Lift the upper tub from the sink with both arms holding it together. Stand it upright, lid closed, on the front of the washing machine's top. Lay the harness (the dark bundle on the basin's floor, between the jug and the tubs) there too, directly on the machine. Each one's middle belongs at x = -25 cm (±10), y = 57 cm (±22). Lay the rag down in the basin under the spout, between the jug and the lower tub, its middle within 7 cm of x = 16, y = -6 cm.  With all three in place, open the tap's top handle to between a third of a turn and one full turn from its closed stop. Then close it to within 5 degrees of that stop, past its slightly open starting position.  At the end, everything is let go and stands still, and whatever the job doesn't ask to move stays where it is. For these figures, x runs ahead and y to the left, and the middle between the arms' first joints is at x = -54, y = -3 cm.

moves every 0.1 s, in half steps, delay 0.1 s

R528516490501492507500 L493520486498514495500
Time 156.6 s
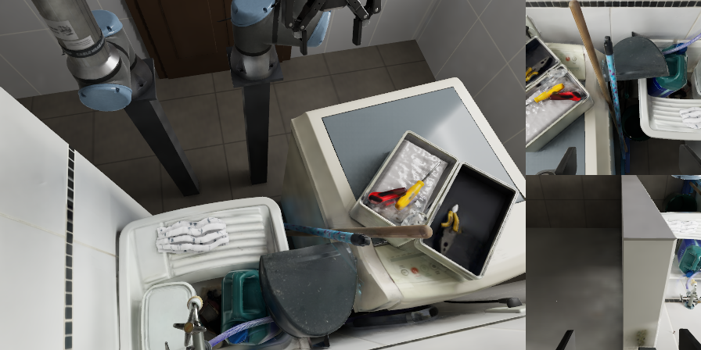C567 R354526333508588454598502521088 L528604342512588454402501478087

R555534481501484513500 L483542472495530491500
R592556470504474523500 L473568455491548486500
R619572462503468529500 L464586440489562480500
R638588456503464536500 L456600433488570476500
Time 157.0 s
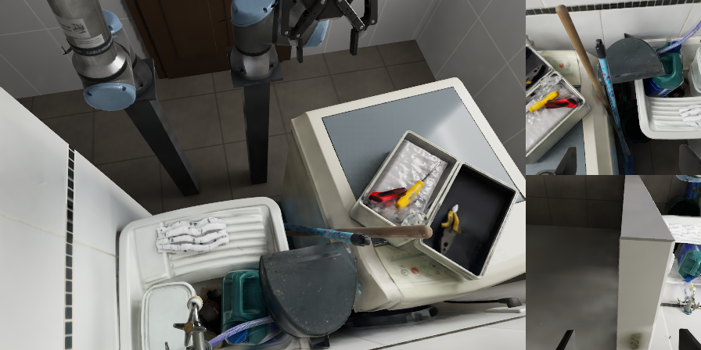C567 R362530331506589455596508528088 L525609338509587451401505491087

R651596457502460538500 L452608427487576473500
R656606461499458540500 L443610427486578471500
R656612466497458540500 L437610427486580471500
R654620471494458541500 L431608429487578469500
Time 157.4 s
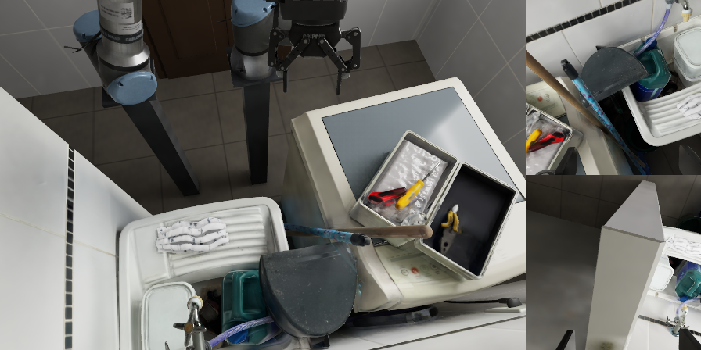C567 R379542326499590456587522544088 L519622329502583445404517522087

R652626477493458540500 L427608430487578469500
R642636479491458539500 L424606431485578468500
R635644481491458539500 L422604432485578468500
R619656479489458539500 L419602433486576466500
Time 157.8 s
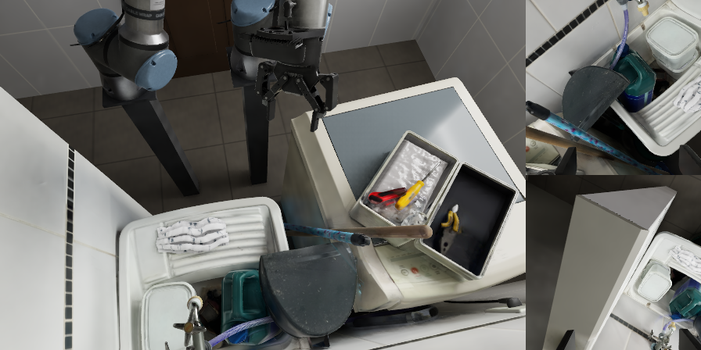C567 R397557322492588453573537557088 L511635320493580441419530550087

R606666478490458537500 L419602433486576466500
R585674476490460537500 L421600434486574466500
R571682474490460535500 L422600432487574467500
R557686471490460535500 L424598433487572467500
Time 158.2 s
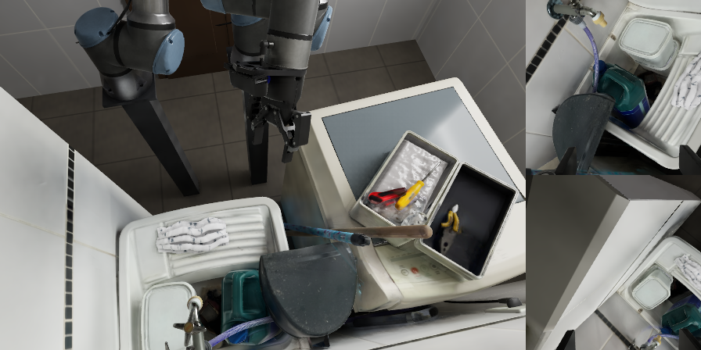C567 R409577319487584448555550567088 L501647312485578439444544570087

R549690470491460533500 L424598433487572467500
R539692468491460533500 L424596433487572469500
R532692468492462531500 L424596433487572469500
R528694468492462531500 L425596433487570469500
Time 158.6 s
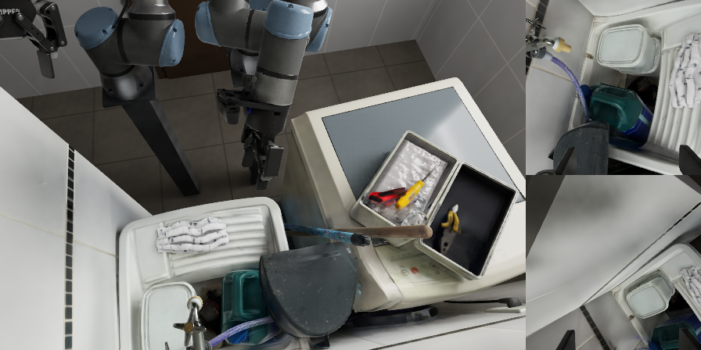C567 R414600315484580442536559572088 L492659304478578441473553580087

R524694467492462531500 L424594431485570468500
R522694466492462531500 L425594429485570468500
R520696465491462533500 L427594430485570468500
R520694465491462533500 L427594430486572471500
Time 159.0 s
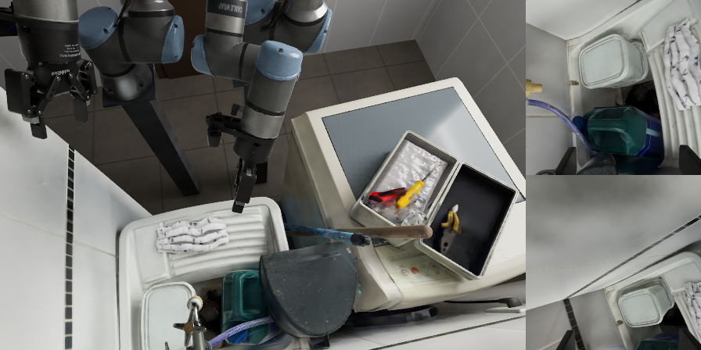C567 R417623310484576437516565574088 L483670296471578444505560580087

R522694466493462534500 L429592430486572471500
R522694466493464534500 L431592429487574473500
R524694467493464534500 L432592427486574475500
R525692465493464534495 L437592427487576478494
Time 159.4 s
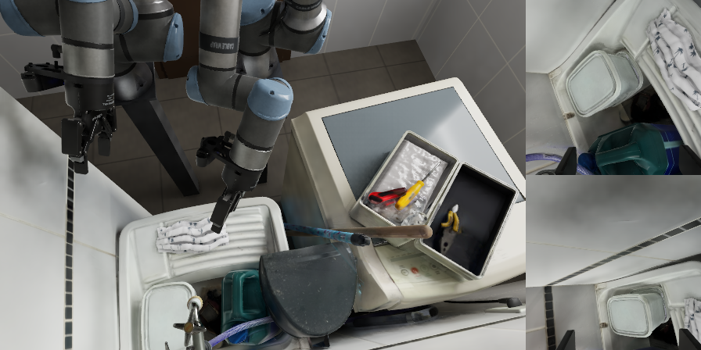C567 R420647305483572432495568573088 L474682287464579450536561571087

R526690463493464534495 L439590426487578480494
R525688458493466534494 L444588426487580484493
R528686453495466533490 L446588425490582487490
R529682443495466533500 L448586425490582492493
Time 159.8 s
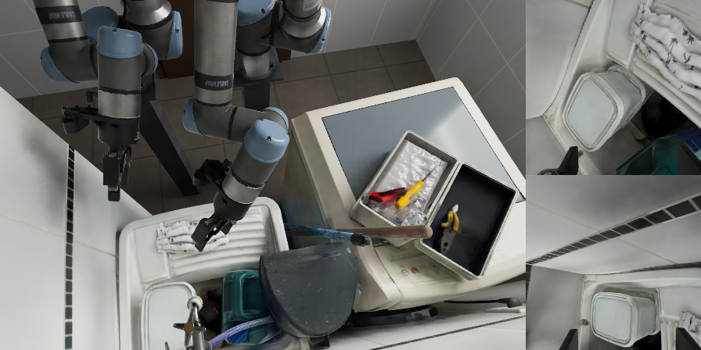C567 R423670299484567428475568569082 L467692279456580459561560551081

R531680435498468532500 L449584428491582494500
R530668426500470528500 L451580433493578497500
R528656419500472526500 L454576438493574497500
R526636420500474522500 L459570447494566500500
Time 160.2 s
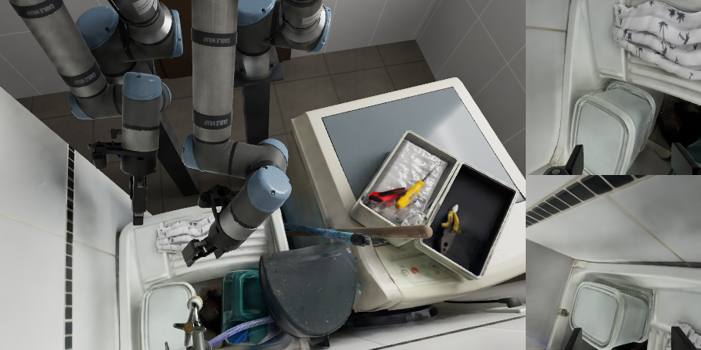C567 R426691291485565425458564564077 L461702270446580473576560526078

R525620422501476520500 L463564453494558500500
R522602429502480516500 L468556461494550500500
R520588435503482514500 L470550467496544500500
R518574440502486512500 L474544472496538500500
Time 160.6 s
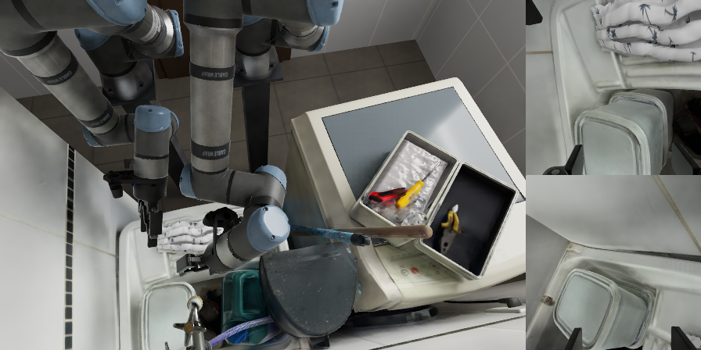C567 R429705282487564424447560560077 L457710265441580485580560506078

R516566444502486512500 L477540476497534501500
R512548460501490509500 L483530483497524501500
R509532473500494504500 L490520487497516501500
R506518485 L494512493499508502500
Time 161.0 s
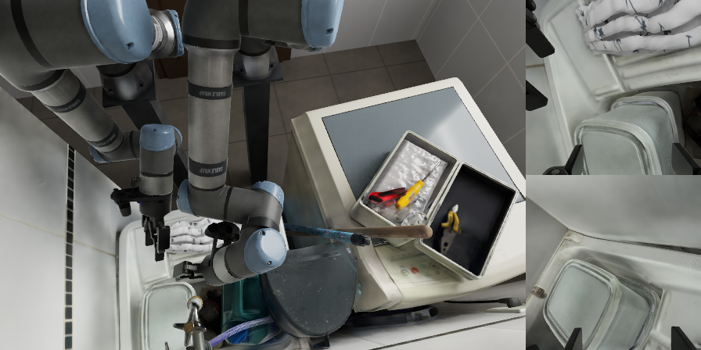C567 R431712276488564424442557558077 L454714262440579491580560495078

R505508493 L497506497
R503504497 L499504497
hold
hold
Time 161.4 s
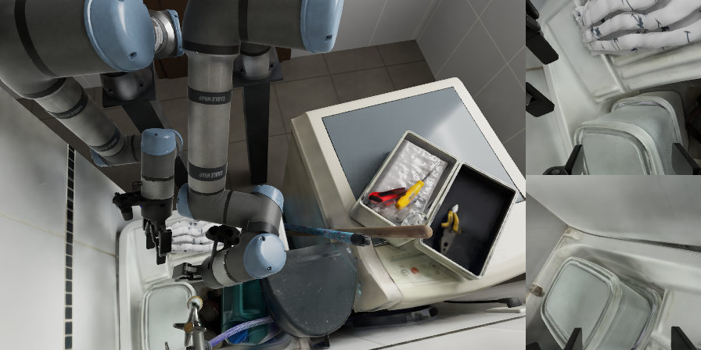C567 R431713275489564424441557557077 L454715262439579492579561493078

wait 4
R489512478499508497500 L494506500498510495500
R479524455496514494500 L485512500497520490500
R469542423493524491500 L482528497496532488500
R459556399490532487500 L479542494495542485500
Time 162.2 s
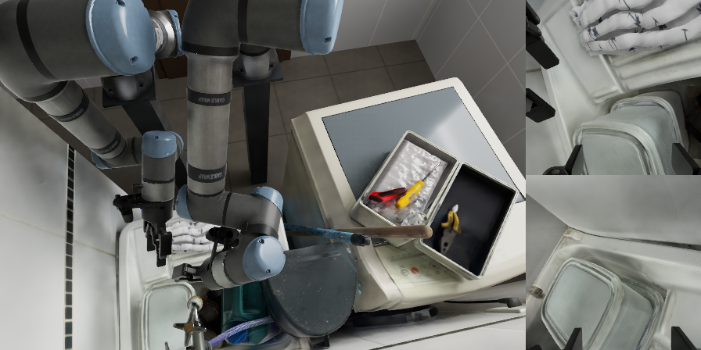C567 R430715272487564424444559558077 L453716262440580495580559489078

R460562389491534486500 L480554485496544488500
R466562387491534486500 L481562477497544492500
R473556396492530488500 L484564470498540495500
R480550406494526489500 L484562464501534498500
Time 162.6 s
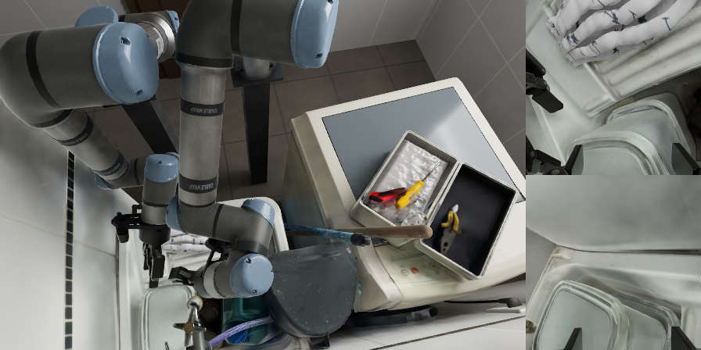C567 R426722258481561424456564563077 L451722260444583504579555474078

R485542420495520491500 L485556462500528500500
R489536431496516494500 L483550461501522503500
R492530445496512494500 L484542464500518504500
R493524454498510495500 L485536468500516504500
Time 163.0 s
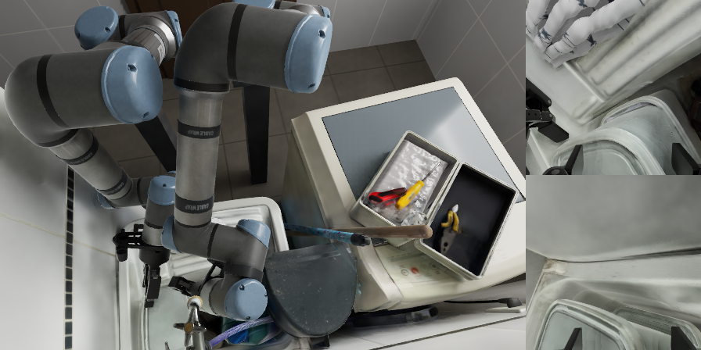C567 R425727249477560424463567564077 L449729255445583510576555465078

R498516467497506497500 L486526475501510503500
R501510477 L489518485501506503500
R504506484499502497500 L489510491
R508504490499498497500 L488506497
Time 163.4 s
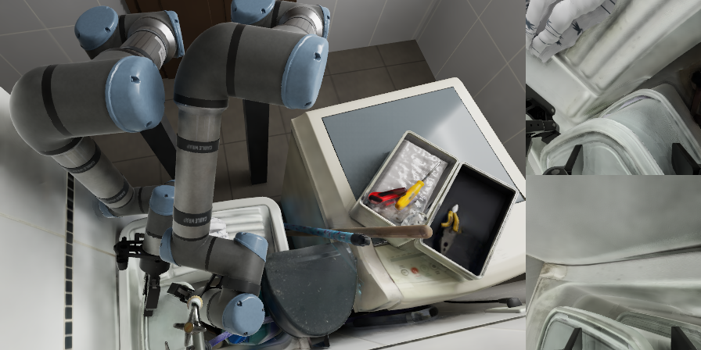C567 R424728245476560424466568564077 L447732252444582513573556462078

R514502493500496496500 L484504502501502503500
R520502493500494496500 L481504505502502505500
R515502495500496496500 L484504507
R515500495 L486504507
